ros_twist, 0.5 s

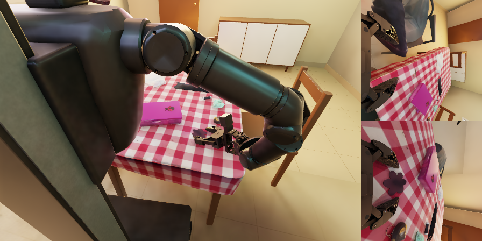R 323 -299 8, 63 69 -37, 74 -68 -1, 86. L 267 429 202, 74 -35 -57, -40 -91 4, 92. Camera -355 -292 631, 77 10 -63, 13 -99 0

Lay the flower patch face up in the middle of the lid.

right_twist: {linear: {x: 0.000, y: -0.002, z: -0.009}, angular: {x: 0.00, y: 0.00, z: 0.00}}
right_gripper: {position: 0.085}
left_twist: {linear: {x: 0.000, y: 0.000, z: 0.000}, angular: {x: 0.00, y: 0.00, z: 0.00}}
left_gripper: {position: 0.092}
